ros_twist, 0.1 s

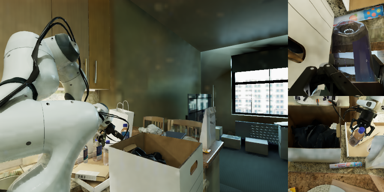R 577 323 209, 65 -34 -68, 41 91 -7, 63. Camera -106 -354 514, 80 59 0, 59 -80 -1

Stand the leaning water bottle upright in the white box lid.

twist: {linear: {x: -0.003, y: 0.024, z: -0.129}, angular: {x: 0.06, y: -0.07, z: 0.10}}
gripper: {position: 0.024}
